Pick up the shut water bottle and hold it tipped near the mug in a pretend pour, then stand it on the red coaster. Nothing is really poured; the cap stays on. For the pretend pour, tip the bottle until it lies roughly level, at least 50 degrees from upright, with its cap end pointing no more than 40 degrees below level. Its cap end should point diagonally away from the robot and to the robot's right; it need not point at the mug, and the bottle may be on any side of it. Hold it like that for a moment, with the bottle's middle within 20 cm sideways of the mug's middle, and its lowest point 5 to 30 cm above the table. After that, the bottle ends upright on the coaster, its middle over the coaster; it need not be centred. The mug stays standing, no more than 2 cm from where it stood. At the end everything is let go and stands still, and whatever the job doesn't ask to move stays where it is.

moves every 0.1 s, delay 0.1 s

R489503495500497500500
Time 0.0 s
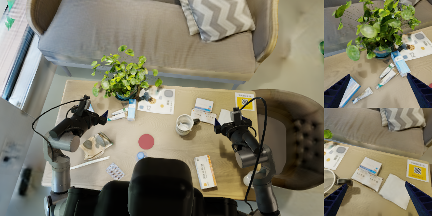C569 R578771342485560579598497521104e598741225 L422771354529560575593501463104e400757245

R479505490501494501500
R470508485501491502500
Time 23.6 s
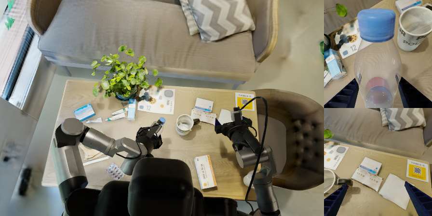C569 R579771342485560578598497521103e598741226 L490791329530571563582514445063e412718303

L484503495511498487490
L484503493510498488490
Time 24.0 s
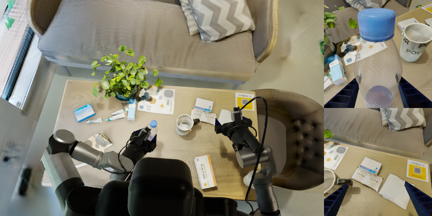C569 R579771342485560578598497521103e598741226 L485790328541551576586507449063e400727293

L483511493512498488490e477529461
L483519496510497490490
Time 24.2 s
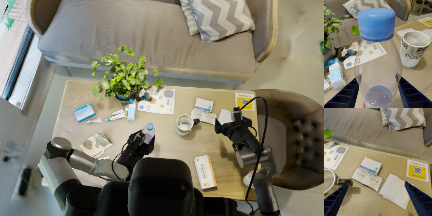C569 R579771342485560578598497521103e598741226 L483791327545539581587503450063e396732286

L487520499508498492490
L492516499505499495490
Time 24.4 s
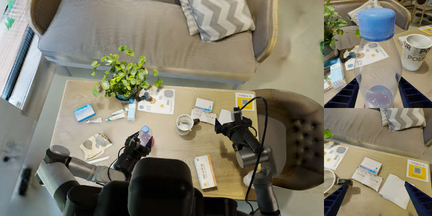C569 R579771342485560578598497521103e598741226 L480794326546529584588500452063e394737280

L495514500e497511485
L499512500e497509486
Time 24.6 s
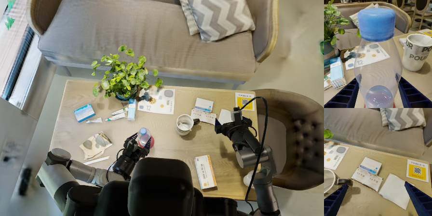C569 R579771342485560578598497521103e598741226 L479797326546525585588499452063e394740278

L498510501
L500507501
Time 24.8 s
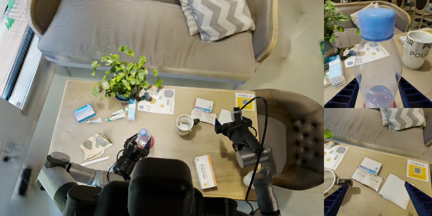C569 R579771342485560578598497521103e598741226 L479799326546525585588499452063e394741275

L500506501
L500505500
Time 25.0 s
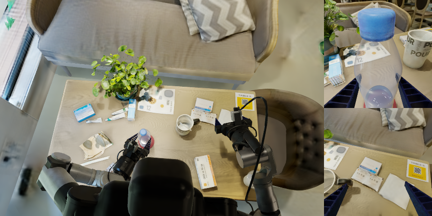C569 R579771342485560578598497521103e598741226 L479801326546525585588499453063e394742275

L500505500
L500506500
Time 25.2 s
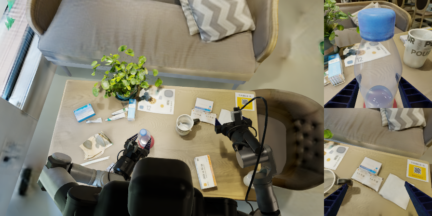C569 R579771342485560578598497521103e598741226 L479802326546525585588499453063e395743275

L500506500e498504493
L500504500e498503493
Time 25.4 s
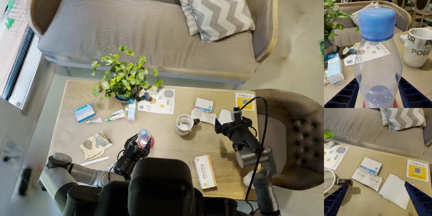C569 R579771342485560578598497521103e598741226 L479803326546525585588499452063e395743274

hold
hold
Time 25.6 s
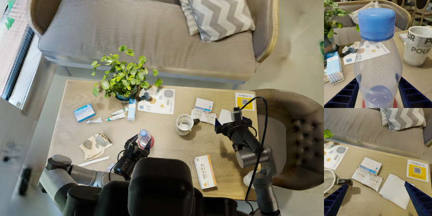C569 R579771342485560578598497521103e598741226 L479804326546525585588499452063e395744273

hold
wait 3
L500500500500500501540
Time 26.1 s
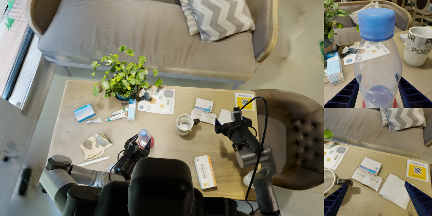C569 R579771342485560578598497521103e598741226 L479804326546525585588499453063e395744273

L500500500500500501540
L500500500499500500534
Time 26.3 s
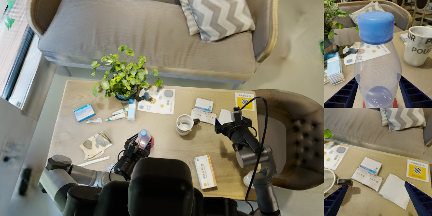C569 R579771342485560578598497521103e598741226 L479803326546525585588500452078e395744273

L499500500499500500515
hold
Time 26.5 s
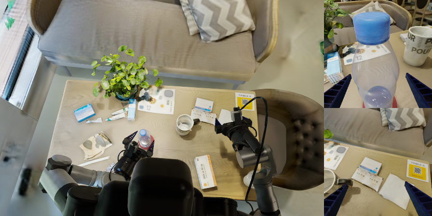C569 R579771342485560578598497521103e598741226 L479803326546526585588499453101e395744273

hold
hold
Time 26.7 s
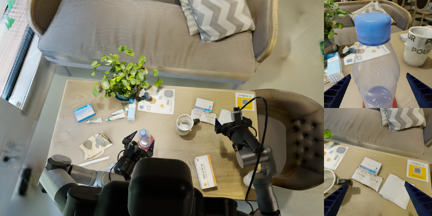C569 R579771342485560578598497521103e598741226 L479803326546526585588499453102e394743273

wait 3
L497487494
L494474488
L490460482
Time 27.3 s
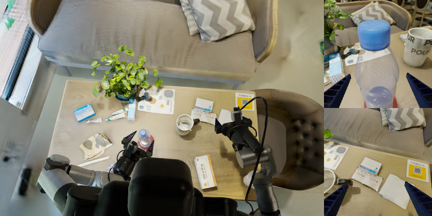C569 R579771342485560578598497521103e598741226 L478800325546526585588500452102e392742273

L488452477
L489455478
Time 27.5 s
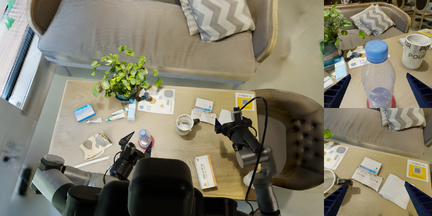C569 R579771342485560578598497521103e598741226 L476791321546526585588501453102e388738272

L492462480e480485485
L495479488e488493487
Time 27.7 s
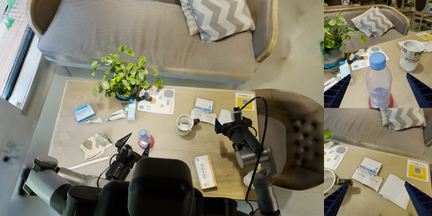C569 R579771342485560578598497521103e598741226 L474784318546526585588500453102e385734271

L498494496
hold
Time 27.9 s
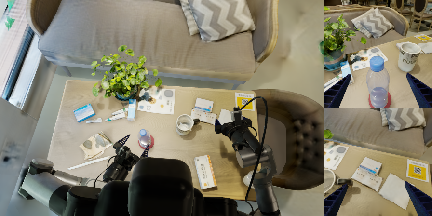C569 R579771342485560578598497521103e598741226 L473778315546526585588500452102e382733268

hold
hold
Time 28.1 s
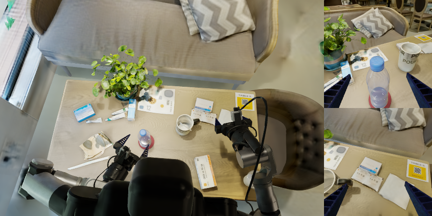C569 R579771342485560578598497521103e598741226 L473778315546526585588500452102e382733268

hold
hold
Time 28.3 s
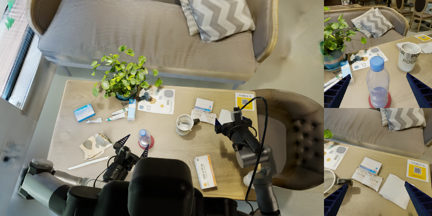C569 R579771342485560578598497521103e598741226 L473778315546526585588499452102e382733268

hold
hold
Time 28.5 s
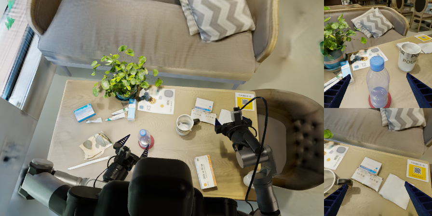C569 R579771342485560578598497521103e598741226 L473778315546526585588499453102e382733268

hold
hold
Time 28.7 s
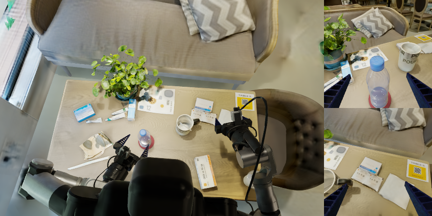C569 R579771342485560578598497521103e598741226 L473778315546526585588499453102e382733268

hold
hold
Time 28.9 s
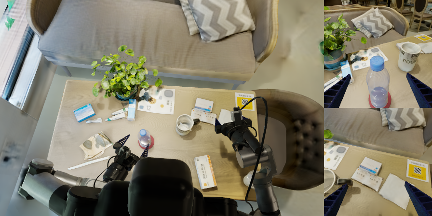C569 R579771342485560578598497521103e598741226 L473778315546526585588499453102e382733268

hold
hold
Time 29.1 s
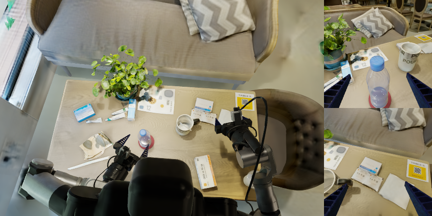C569 R579771342485560578598497521103e598741226 L473778315546526585588499453102e382733268

done
